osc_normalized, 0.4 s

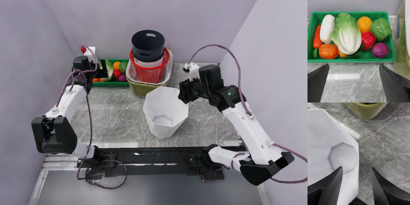R 262 -155 301, 62 45 -64, 55 -83 -6, 50. L 463 308 255, 93 1 -37, 1 -100 0, 89. Camera -124 6 864, 51 -2 -86, -1 -100 2

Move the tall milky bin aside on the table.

[0.031, 0.025, -0.055, 0.000, 0.000, 0.000, -0.11, 0.000, 0.000, 0.000, 0.000, 0.000, 0.000, -0.99]
